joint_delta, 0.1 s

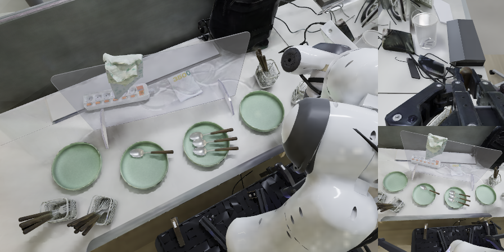R joints -35 15 -15 -120 -96 147 -55, 388 -581 308, -3 -87 -49, -100 2 1, 15. Camera 138 173 1039, 34 -17 -92, -45 -89 0

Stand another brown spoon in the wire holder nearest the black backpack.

R490542500539492527513485
